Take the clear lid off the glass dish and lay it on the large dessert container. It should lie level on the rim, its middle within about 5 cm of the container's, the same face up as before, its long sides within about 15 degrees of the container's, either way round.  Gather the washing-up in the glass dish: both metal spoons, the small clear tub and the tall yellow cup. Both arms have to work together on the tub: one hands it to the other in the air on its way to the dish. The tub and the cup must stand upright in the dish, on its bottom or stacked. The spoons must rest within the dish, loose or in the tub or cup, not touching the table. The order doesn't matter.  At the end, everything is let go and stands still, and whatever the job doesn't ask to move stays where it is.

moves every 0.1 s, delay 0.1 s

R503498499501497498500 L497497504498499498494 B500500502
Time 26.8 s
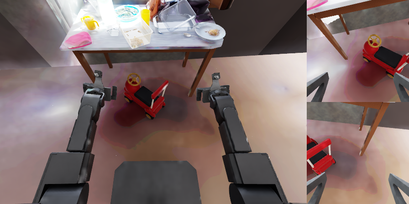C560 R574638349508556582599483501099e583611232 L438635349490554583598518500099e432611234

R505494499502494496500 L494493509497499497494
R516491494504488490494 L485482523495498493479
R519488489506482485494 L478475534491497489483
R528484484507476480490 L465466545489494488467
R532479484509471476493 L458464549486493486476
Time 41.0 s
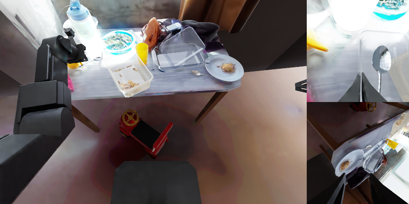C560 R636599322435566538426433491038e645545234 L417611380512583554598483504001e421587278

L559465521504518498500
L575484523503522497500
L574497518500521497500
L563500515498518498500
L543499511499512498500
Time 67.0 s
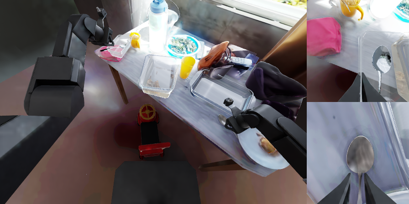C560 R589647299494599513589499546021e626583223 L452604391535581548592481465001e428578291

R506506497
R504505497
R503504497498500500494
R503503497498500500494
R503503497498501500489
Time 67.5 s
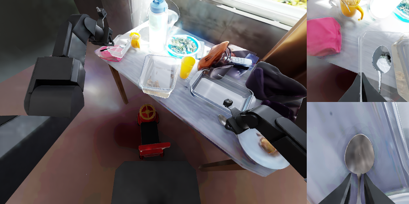C560 R590647299495599512589499545015e627583224 L452604391535581548592481465001e428578291

R503503497498501500491
R503502498499500500494
R503502498499500500495
R502502498499500499495
R501502498499500499495
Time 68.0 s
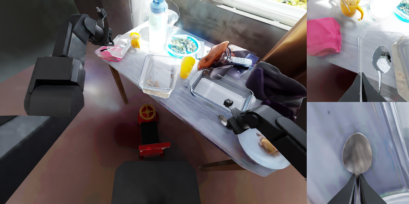C560 R591647299495599512589499545007e627582224 L452604391535581548592481465001e428578291

R500502498500500500504
R500502498
R500502498
hold
R499496500502500501500
R498492501505500502500
R489486507508500503500
R479480512510500504500
R468473524509499503500
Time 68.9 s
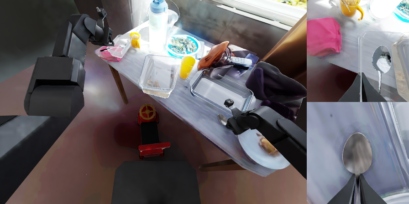C560 R588646301493598518590499545007e627582226 L452604391535581548592481465001e428578291

R461472530505499502500e487514526
R467454540505497502500e494503539
R477440540504494501500
R496453547503484500500
R508471554501475499500e515463558
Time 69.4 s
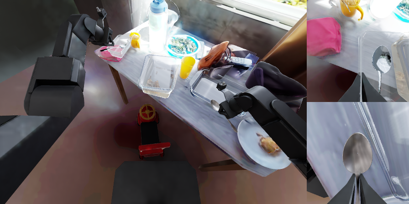C560 R575628316487597518582501557007e624582241 L452604391535581548592481465001e428578291

R528492555498477495500e513458561
R534502552496477493500
R522525533496488497500
R509541519498497500500
R500547499496498499500e488507511
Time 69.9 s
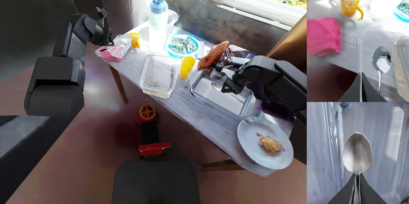C560 R585632337488598512560497580007e625571262 L452604391535581548592481465001e428578291

R498540497e490507508
R500525500
R497515502
R495507501
R495501500
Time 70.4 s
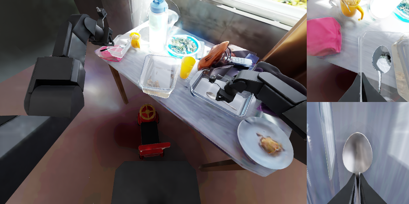C560 R586646336489599509561500579007e622574265 L452604391535581548592481465001e428578291

R495498501
R495498501
R495498501
R495498501
R495498502
R496498502
R497498501
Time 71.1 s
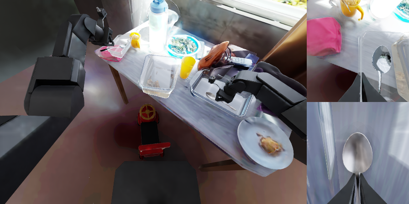C560 R586646336489599509560500580007e622574265 L452604391535581548592481465001e428578291

R498498500
R498498501
R499498502
hold
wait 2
R501499500500500500514 L506499496500503500500
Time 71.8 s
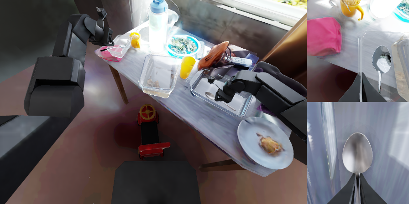C560 R585646336488599509560500580007e621574265 L452604391535581548592481465001e428579291

R500498500500500500512 L513499493500505500500
R500490500500500500508 L529500484501511500500
R500482500 L545499476501518500500
R497461501502499502500 L556499470502522500500
R500445501 L562497468502524499500
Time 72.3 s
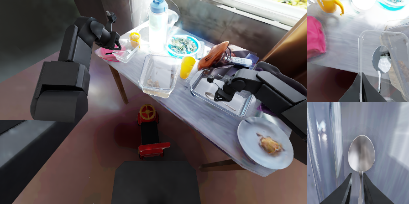C560 R583640335487599507559502581017e623573265 L467606382544582537581482444001e431582289

R484438502507490505500 L563496466502525499500
R464439502511480510500 L564496465502525499500e510503501
R452445497511475512507e508480509 L563497465502525499500e508498504
R449449495511473512507e504481513 L559501464502526503500
R453453493511473510507 L561499465501525500500
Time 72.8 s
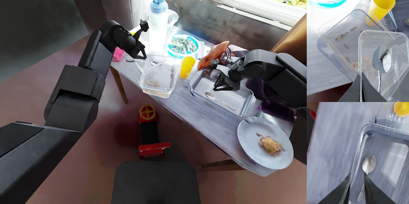C560 R567613334468594514530496595023e626566266 L498606364556581515548483414001e439583290

R449456492510473512500 L566496464501525499500
R453463492508476511500 L557498468500522500500e515484516
R457467495508480510500 L548498474500519499500e509478520
R472478495505487506500 L524500487502513504500
R482485497503492504500 L513499494499507501500
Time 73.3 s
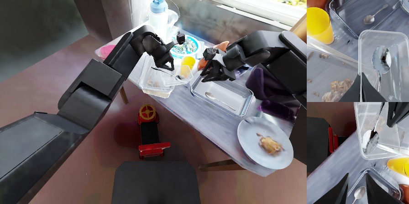C560 R546596331448584511495484599026e624564273 L524605349558581495513484402001e447580295

R491491498501495502500 L510498496499504500500
R496496499 L505497500e498491506
R498498499 L500496502e494492505
L494497504
R499499499 L491498505
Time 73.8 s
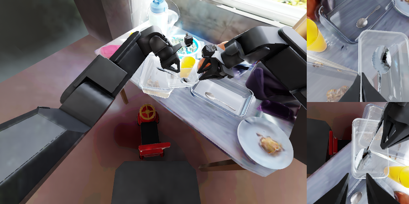C560 R545594331446583511492482598026e622563275 L529605347559580491508483402001e449577297

R499499499 L491498505
L494498504
L498497502
L500498501
hold
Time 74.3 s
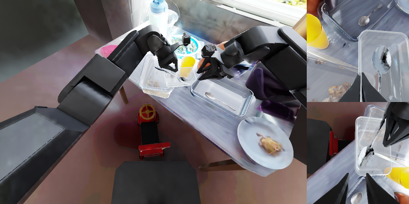C560 R544594330445583510491483598026e621564275 L527605348558581492509483402001e448577297

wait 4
R494506500
R489511500
R479521500
R474529498
R477528497
R484522498
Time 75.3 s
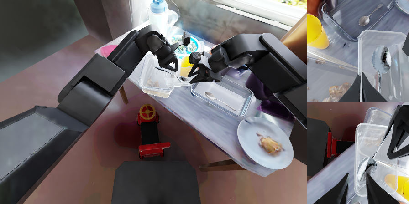C560 R534602330445583509488482598026e616569277 L527605348558581492509483402001e448577297

R495511502
R500506501
R502504501499502500494
R502504501500502500494
R502503501500502500488
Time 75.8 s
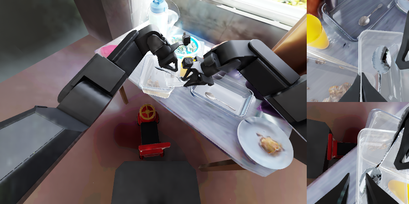C560 R533604330446584509489482598021e614572277 L527605348558581492509483402001e448577297

R502503500499502500489
R501502499499501500491
R501501500500500500494
R500501500500500500495
hold
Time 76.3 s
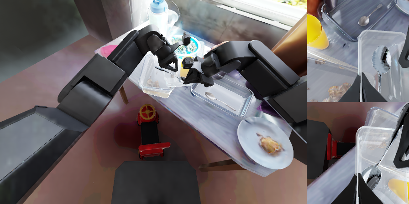C560 R533605331446583510491482598001e614573277 L527605348558581491509483402001e448577297

hold
hold
R500500500500500500504
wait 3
L500498500500500500522
L500498500500500500522
L495492501500500500514
R500498501 L489487502e480482508
R500498501 L474474503502498499500e463478507
